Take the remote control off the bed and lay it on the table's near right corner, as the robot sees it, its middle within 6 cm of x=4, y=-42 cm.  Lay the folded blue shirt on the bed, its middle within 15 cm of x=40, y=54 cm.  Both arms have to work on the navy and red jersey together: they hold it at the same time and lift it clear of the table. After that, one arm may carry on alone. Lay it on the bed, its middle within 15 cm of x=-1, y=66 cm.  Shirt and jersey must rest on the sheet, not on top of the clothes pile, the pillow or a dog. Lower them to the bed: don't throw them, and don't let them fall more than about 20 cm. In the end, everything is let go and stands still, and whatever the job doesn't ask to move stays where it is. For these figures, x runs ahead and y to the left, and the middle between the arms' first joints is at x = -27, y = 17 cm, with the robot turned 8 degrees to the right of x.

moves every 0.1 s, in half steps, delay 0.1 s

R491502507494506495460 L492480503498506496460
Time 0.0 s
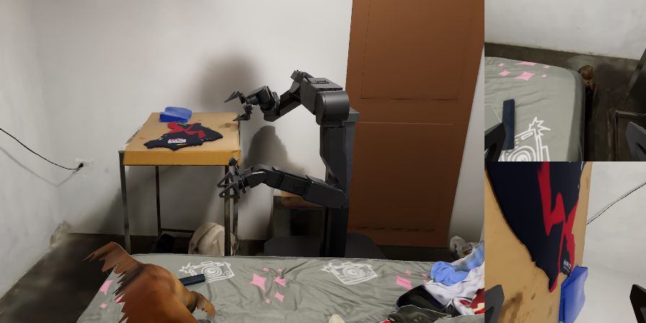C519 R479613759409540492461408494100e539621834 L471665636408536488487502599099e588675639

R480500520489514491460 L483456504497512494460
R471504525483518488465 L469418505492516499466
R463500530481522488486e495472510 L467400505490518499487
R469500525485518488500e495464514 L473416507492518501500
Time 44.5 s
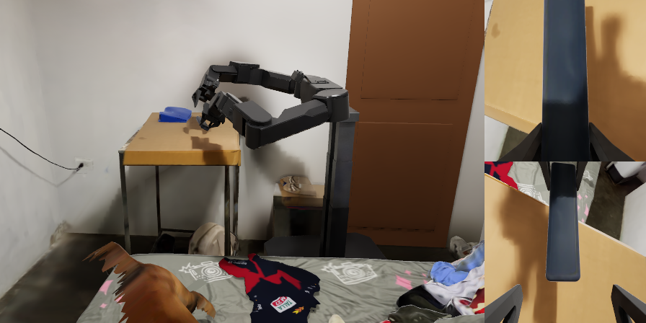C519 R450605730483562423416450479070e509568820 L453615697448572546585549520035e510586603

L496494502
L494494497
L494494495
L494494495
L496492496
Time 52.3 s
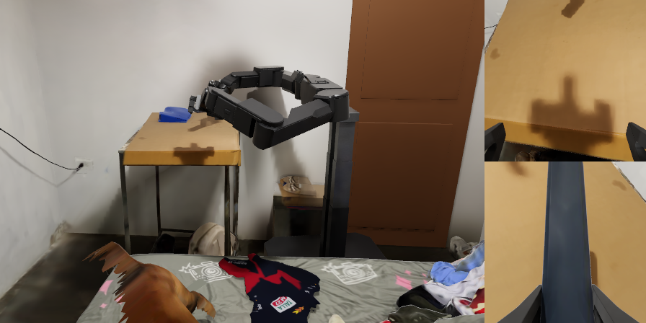C519 R454615777446559440416471547036e545575843 L454600683470561573595527517099e519583593

R530524563495528487490 L480494496517506490500
R531524551499520488490 L476498496513502491500
R528522561497524490490 L475500493513500489500
R528520563493530487490 L480496496517504488500
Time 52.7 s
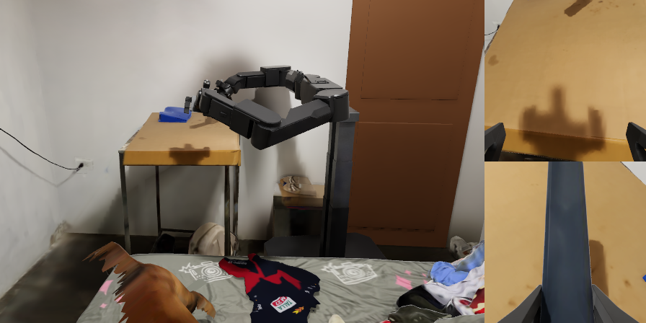C519 R457616788440560448424477561036e555575846 L452598683477556580597520514099e517584595

R531522551497522488490 L476502496511500491500
R530524559499524490490 L477502494513500491500
R530524561495528487490 L480496496517504490500
R533522552497520488490 L476500496511502491500
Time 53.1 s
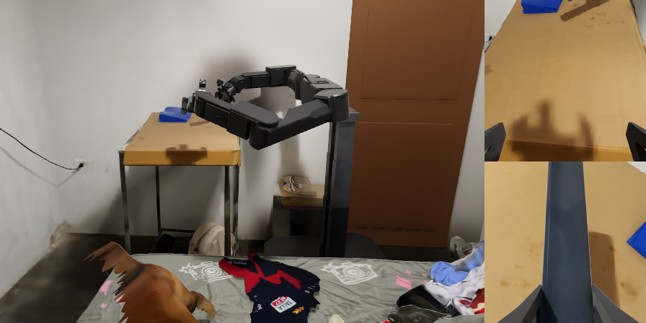C519 R460617798435562456435484575036e562575847 L450597683483549586598513512099e515584597

R532524562497522490490 L476502496511502491500
R530524565495528487490 L478496496517504488500
R530526557497524488490 L477502494511500489500
R532524558497524490490 L475508493509500491500
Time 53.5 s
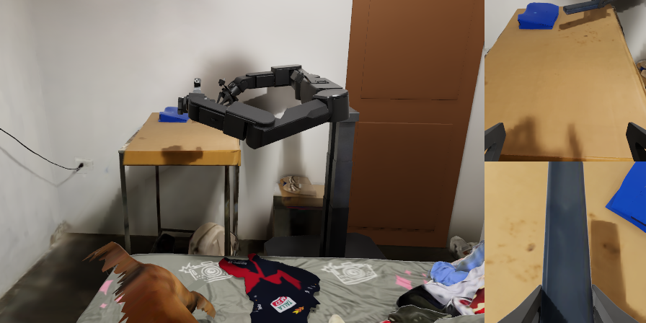C519 R464619809432565465448491585036e570574848 L447594683490541591599507508099e512585601

R534528562495528487490 L480504496513504489500
R532526558497522488490 L476506498511500489500
R534532560497522490490 L482512496503498494500
R532536564495526489490 L492510495
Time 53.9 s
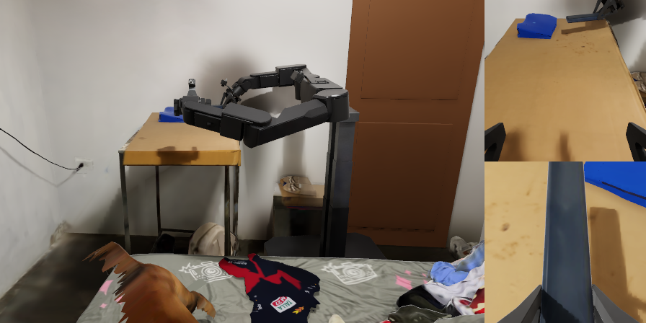C519 R468622819431567474461496592036e576574848 L445593682494534594600501506099e510585604

R539540568497526486490e529480495 L496510498
R535544554499516490490e521480496 L496508500
R524538539502508496490 L496508500
R519532530502506498490 L496508500
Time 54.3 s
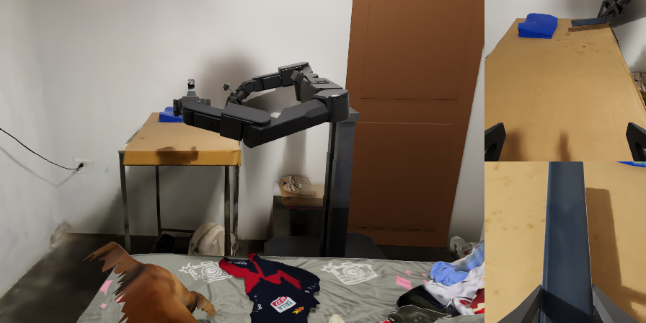C519 R473629827432570479472501596036e579572847 L444594682494534594600501506099e510585604

R523538530503504494490 L498506502
R523536530505504494490 L500506502
R519528530504506496490 L500504500
R522526524503506494490
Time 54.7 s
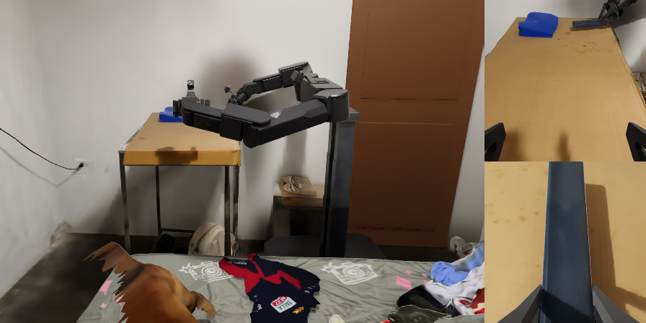C519 R474633828431569479472501596036e579571847 L444594682494534594600501506099e510585604

R521526526503506494490
R519524526502504496490
R519526526504504496490
R517520526504504496490
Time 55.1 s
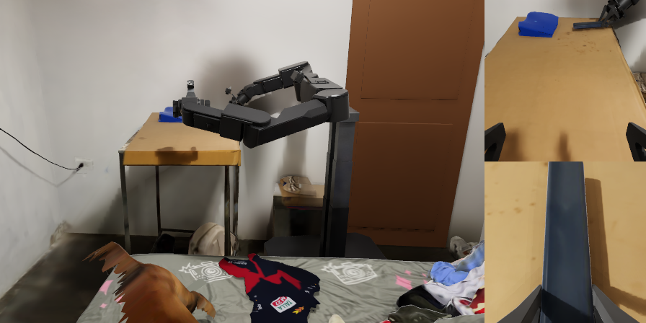C519 R475635829431569479473502596036e579571847 L444594682494534594600500506099e510586604

R518516520503504494490
R514510522502506496490
R514510520502504496490
R516510518502504496490
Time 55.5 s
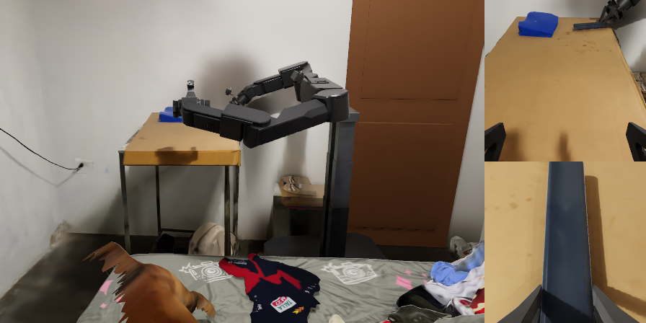C519 R475636830431570480473501596036e579571847 L444594682494535594600500506099e510586604

R514510520502504496490
R513508513
R505504507
R504502502
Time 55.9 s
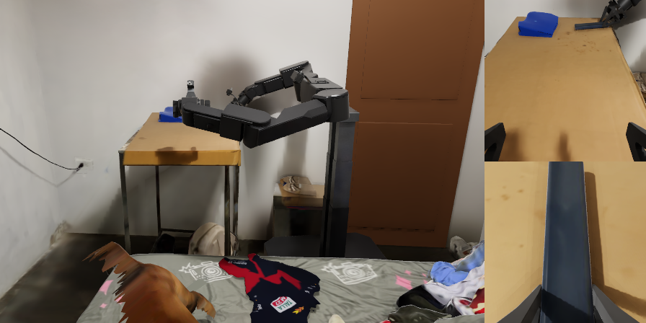C519 R477637832432571481475501597036e579571847 L444594682494535594600500506099e510586604

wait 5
R500500500500500500524
R500500500500500500524
R500500500500500500522
R500500500500500500505
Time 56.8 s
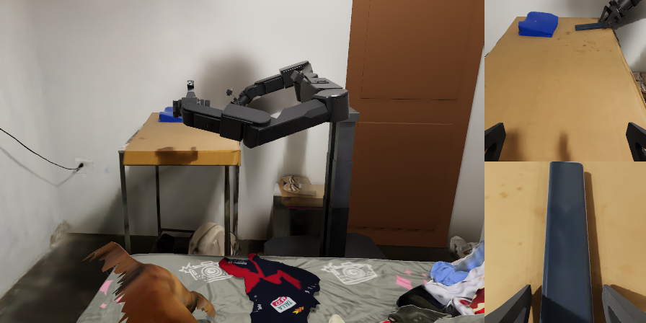C519 R477637833432571482475501597057e580571847 L444595682494535594600500506099e510586604

hold
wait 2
R500474498
R500448496
R475418485500504502500
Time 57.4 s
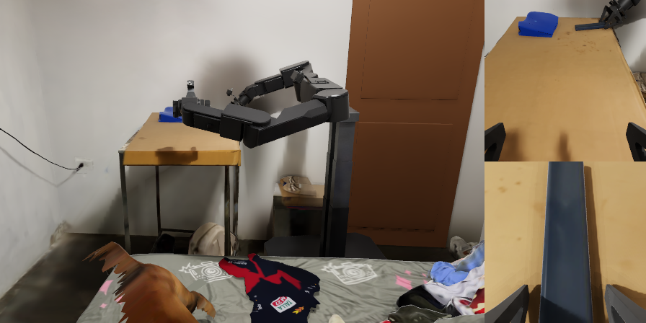C519 R478637833434573483475501597060e580571847 L444595682494535594600500506099e510586604

R449398467500504504500
R427420446497500506500
R416454435496498504500
R420472436496500500500
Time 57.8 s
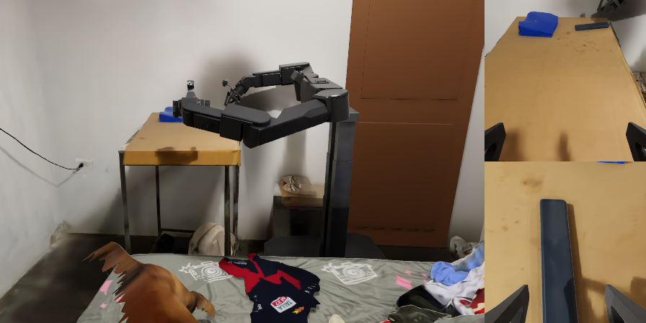C519 R471624832436576489483500598060e578572847 L444595682494535594600500506099e510586604

R421472448498504500500
R421472450498504500500
R418476452498504500500
R418476456498504500500
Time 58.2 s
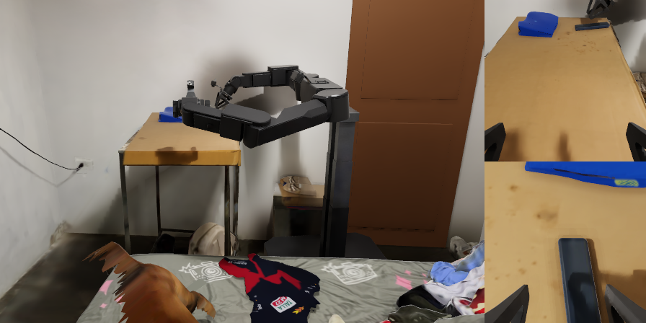C519 R458623824439579492488501599060e562575847 L444595682494535594600500506099e510586604

R418478457498504498500
R418476459500506500500
R418476459498506500500
R420478458498506498500
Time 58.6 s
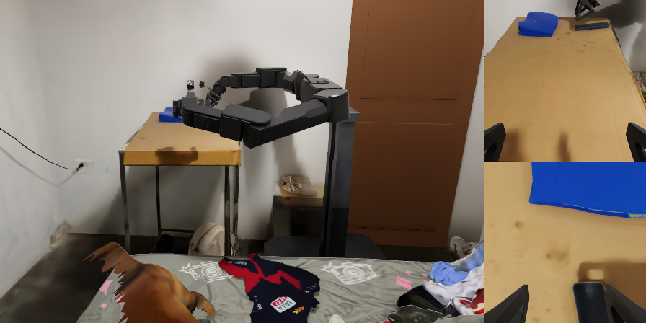C519 R445623818443582496493500600060e546577844 L444595682494535594600500506099e510586604

R417478461500508498500
R420478458498506498500e415516461
R420480460498508498500e418514457
R428490460496508498500
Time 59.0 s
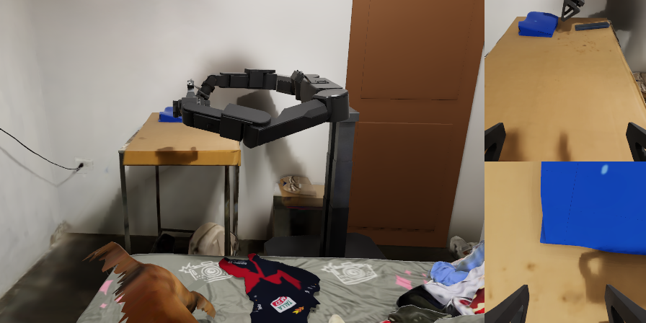C519 R431621812446584500499499600060e531579838 L444595682494535594600500506099e510586604

R453496471
R460490478500504500500
R460484482500506500500
R458484476
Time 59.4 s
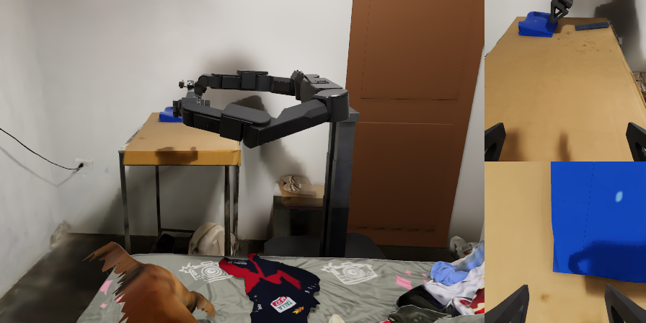C519 R422622808448586502504500600060e521580832 L444595682494535594600500506099e510586604

R463486468500500500500
R470486477
R474484483500502500500
R478484484
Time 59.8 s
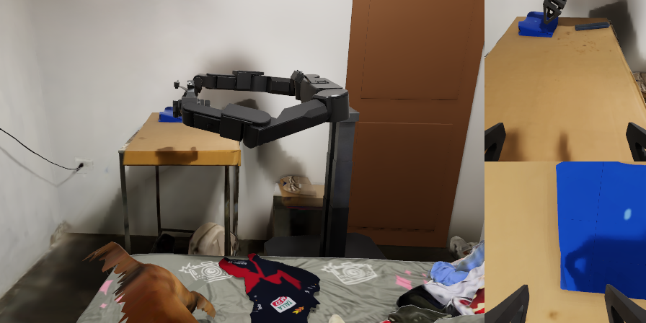C519 R417622806450587503506500600060e515580828 L444595682494535594600500506099e510586604

R476484479
R478484478500500502500
R478484478
R482484478
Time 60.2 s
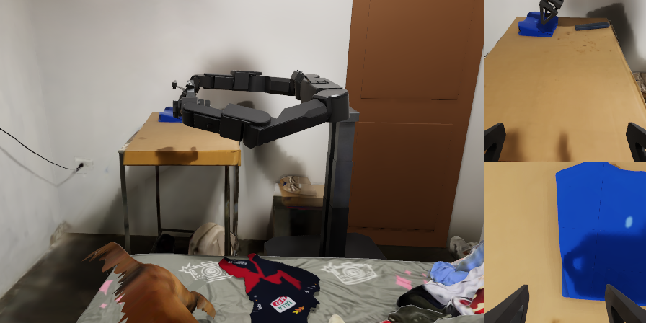C519 R415622805451587504508499600060e513580825 L444595682494535594600500506099e510586604

R487484485
R491484487
R491484487
R491484485
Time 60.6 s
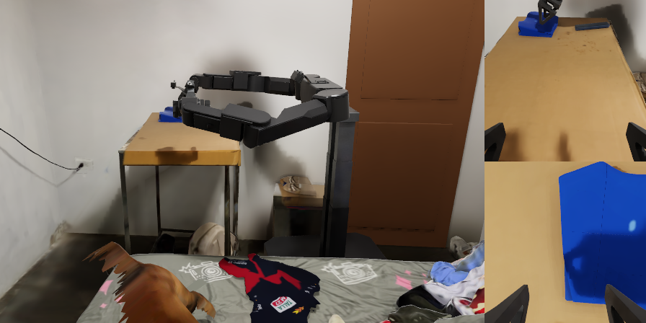C519 R414622805451587504508499600060e512580825 L444595682494535594600500506099e510586604

R491484487
R493488487
R497496492
R498498496
